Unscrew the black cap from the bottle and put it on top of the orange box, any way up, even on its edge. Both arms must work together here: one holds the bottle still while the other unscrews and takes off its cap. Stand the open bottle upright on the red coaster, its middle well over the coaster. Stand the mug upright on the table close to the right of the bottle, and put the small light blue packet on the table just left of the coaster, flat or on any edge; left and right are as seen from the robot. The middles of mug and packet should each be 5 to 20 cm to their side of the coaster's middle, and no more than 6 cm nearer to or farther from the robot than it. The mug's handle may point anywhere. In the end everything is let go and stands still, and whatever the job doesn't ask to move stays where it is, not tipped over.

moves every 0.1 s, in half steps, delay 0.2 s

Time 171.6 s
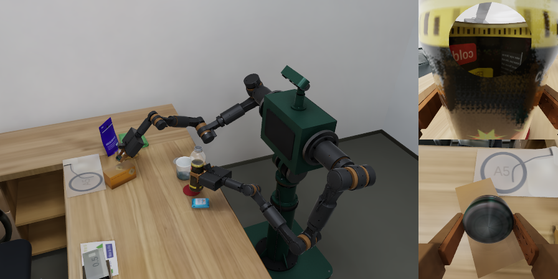C535 R386796634438574475462500593040e488779688 L484787600418508557558516580067e596813513 E500548

hold
L495508511501504498490e493496501
L483522536507510494490e482492512
L470534557514512493490e474488526
L466542562517514490490e471486534
L470534553515512491490e472486532
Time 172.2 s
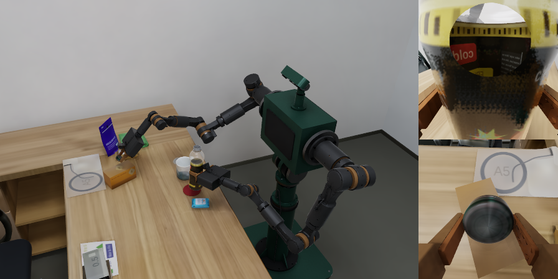C535 R386796634438574475462500593040e488779688 L482790608423506563563509577067e594812515 E500548

L478520532511506494490e481490520
L491506511e492496510
hold
hold
hold
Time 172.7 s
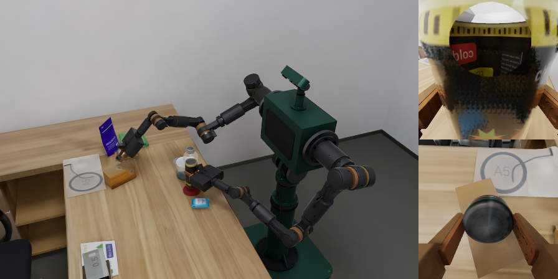C535 R386796634438574475462500593040e488780688 L477796616427505568568499573067e590810520 E500548

hold
R501510498 L498512499
R502518496 L498524499
R502520496 L498530499
R501518498e494498526 L500524500
R499520497e492496531 L500520500
R498526499 L500520500
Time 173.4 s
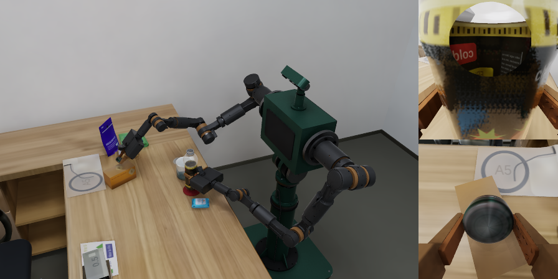C535 R386799632438574473462501592040e489780689 L477801616427505568568499573067e591811521 E500548

R501518498 L500514500
R502512501 L500504500
R500514500e497498518
R500510500e495496517
R498502506
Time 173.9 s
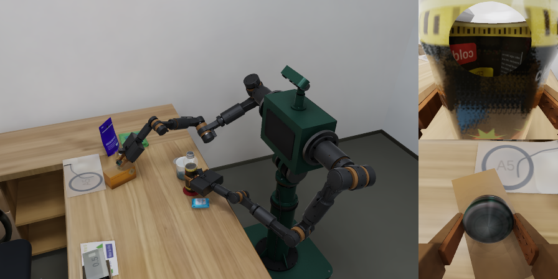C535 R386803631438574473462501592040e488780692 L477803616427505568568499573067e592812522 E500548

R500500500500502500518 L500500500498500499514
R500502500500502500518 L500500500498500499506
R500502500500500500515 Le506502507
Le506504507
hold
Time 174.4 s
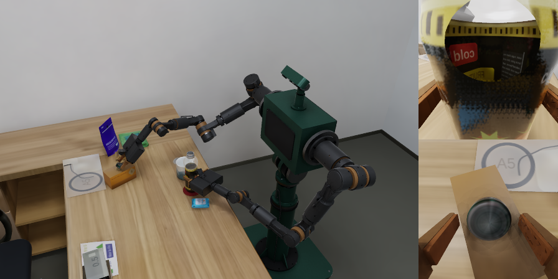C535 R386804632438574474462500593057e488780694 L477803616427505568568500573073e592812522 E500548

hold
hold
R504492502 L509500493
R506482502 L518500483
R506478502 L521500480
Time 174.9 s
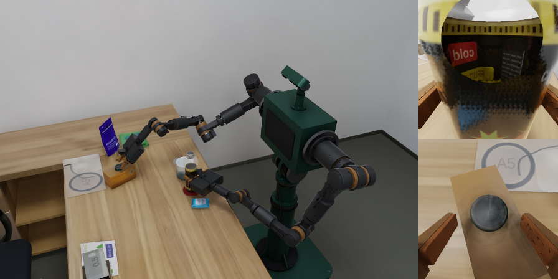C535 R386804632438574475462500593057e488780694 L477802615427505568568499573072e593812521 E500548

R507478503e491490518 L521502480
R506478502e490488520 L520500482
R504478506501500503514 L520498482
R506480502499500502514 L519496484
R506482502500500500506 L517496485
